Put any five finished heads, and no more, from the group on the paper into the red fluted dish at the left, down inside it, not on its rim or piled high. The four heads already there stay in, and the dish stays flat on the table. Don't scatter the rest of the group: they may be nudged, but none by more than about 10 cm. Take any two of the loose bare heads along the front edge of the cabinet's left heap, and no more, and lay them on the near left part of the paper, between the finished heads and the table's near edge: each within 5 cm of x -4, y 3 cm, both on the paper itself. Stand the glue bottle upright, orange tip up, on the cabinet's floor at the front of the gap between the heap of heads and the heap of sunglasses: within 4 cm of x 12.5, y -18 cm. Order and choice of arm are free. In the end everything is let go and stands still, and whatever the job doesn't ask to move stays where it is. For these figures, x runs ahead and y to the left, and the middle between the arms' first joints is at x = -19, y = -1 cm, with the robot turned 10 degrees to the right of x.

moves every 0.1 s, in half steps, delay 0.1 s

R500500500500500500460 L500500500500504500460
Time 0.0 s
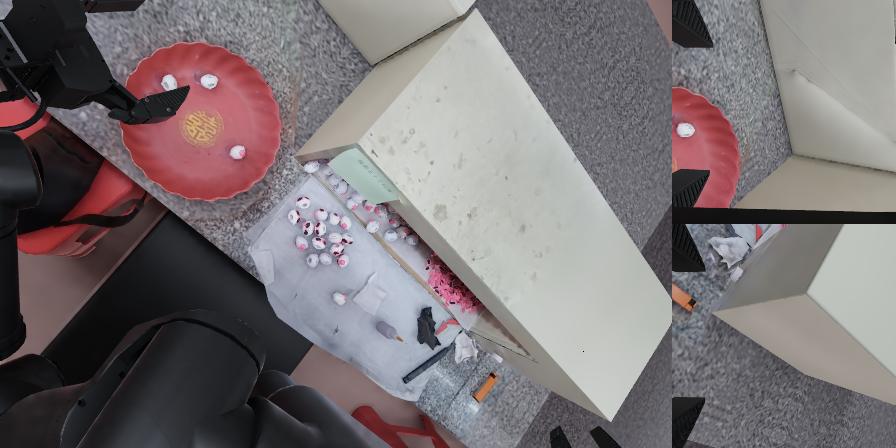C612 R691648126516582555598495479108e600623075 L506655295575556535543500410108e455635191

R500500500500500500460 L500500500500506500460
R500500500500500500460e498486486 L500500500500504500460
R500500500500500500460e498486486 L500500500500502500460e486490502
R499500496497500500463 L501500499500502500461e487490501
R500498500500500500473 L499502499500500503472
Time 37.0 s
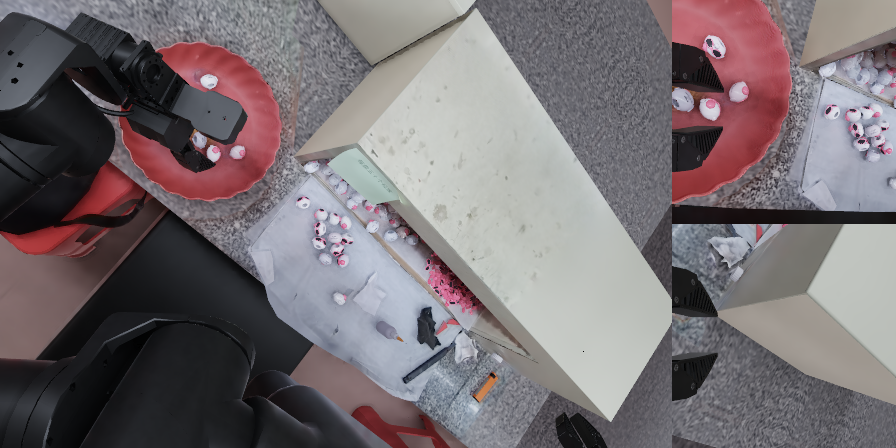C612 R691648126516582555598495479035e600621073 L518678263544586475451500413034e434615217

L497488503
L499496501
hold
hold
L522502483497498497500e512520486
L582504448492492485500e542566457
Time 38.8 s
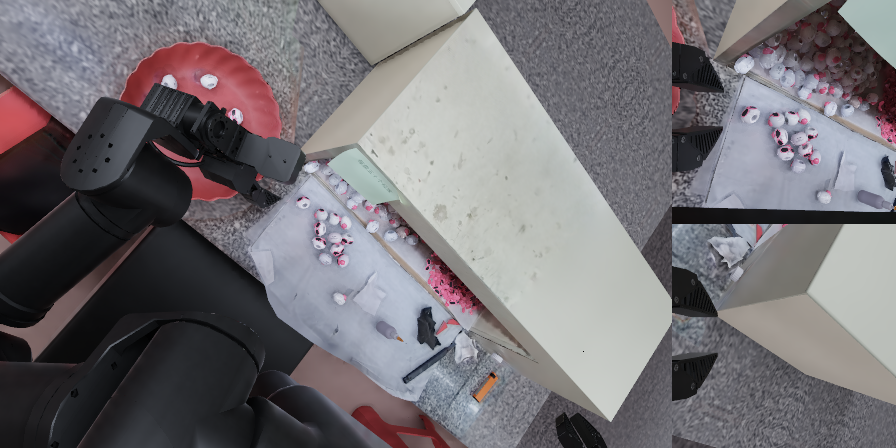C612 R691648126516582555598495479035e600621073 L549680246559576474459501409034e450634204

L546510470496500496500e526518487
L512502492
hold
hold
hold
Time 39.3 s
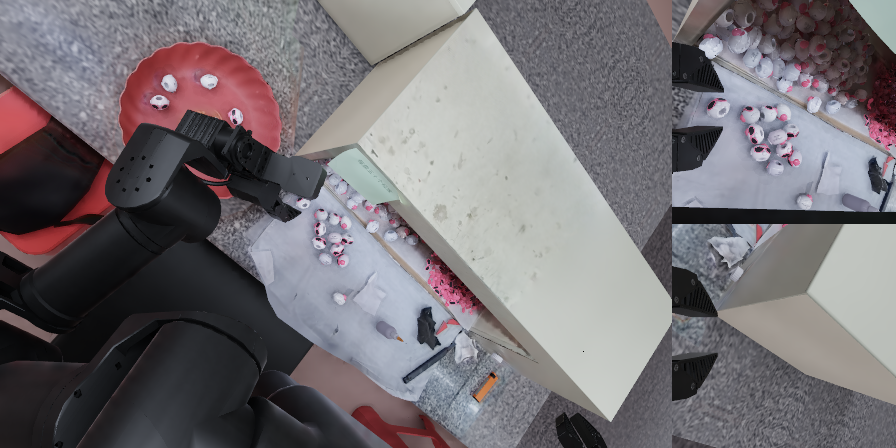C612 R691648126516582555598495479035e600621073 L555681242561575473459500409034e456638201

L513516496e508506500
L536546486e521514500
L545552481e525516501
L526528484e514510501
L509506495
hold
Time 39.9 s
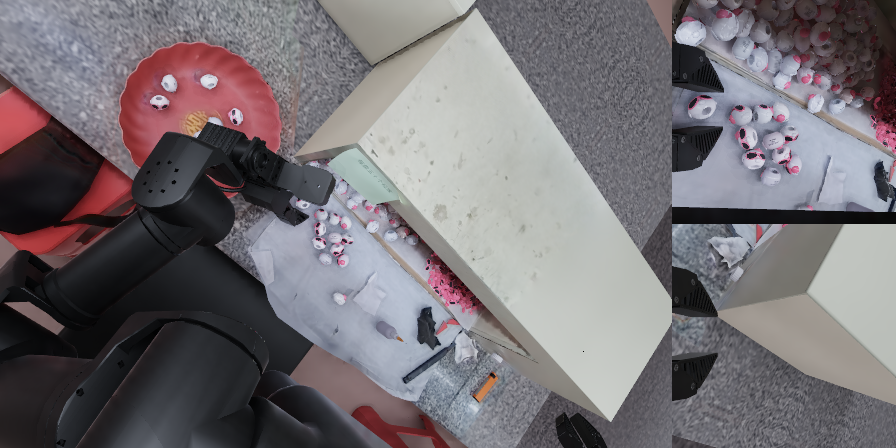C612 R691648126516582555598495479035e600621073 L561689239561575472459500409034e459640201

hold
hold
L501500501500500500481
L501500501500500500481
L500502500500500500485
L500502500500500500492
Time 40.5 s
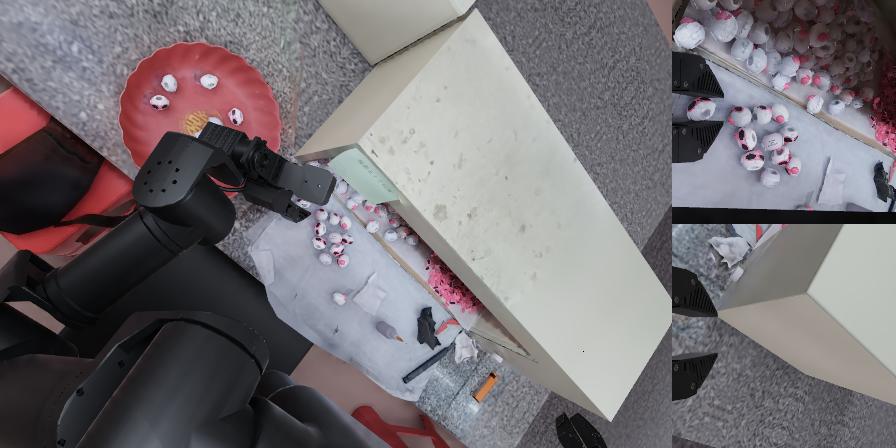C612 R691648126516582555598495479035e600621073 L561689239561574473459500409023e459640201

L500502500500500500492
L499502499500500500492
L499500499
L497500500
L496490501
L493478504
L491470505
L491470505
L496482504e485492513
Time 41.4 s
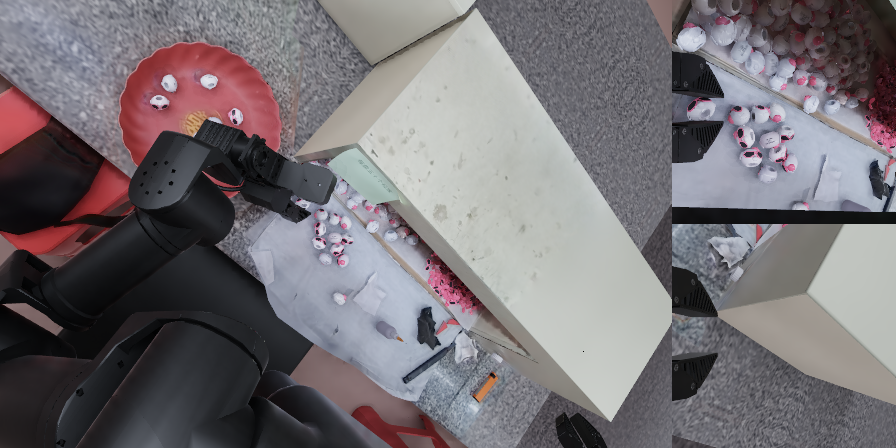C612 R691648126516582555598495479035e600621073 L560685240561574472459500409023e458639202

L499492501e486492515
hold
hold
hold
hold
